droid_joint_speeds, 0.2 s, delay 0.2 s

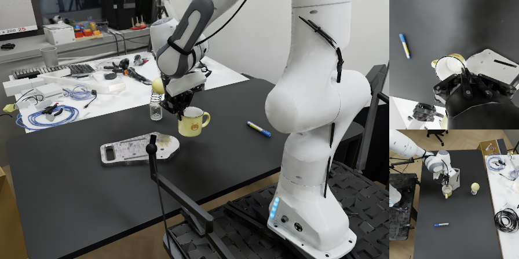R joints -1 12 12 -134 -21 144 26, 505 74 131, 1 -17 -98, -4 98 -17, 8. Camera -427 556 683, 75 -43 -50, -50 -87 0

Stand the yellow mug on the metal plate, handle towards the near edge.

[0.22, 0.34, -0.08, 0.63, 0.36, -0.44, 1.25, 1.00]
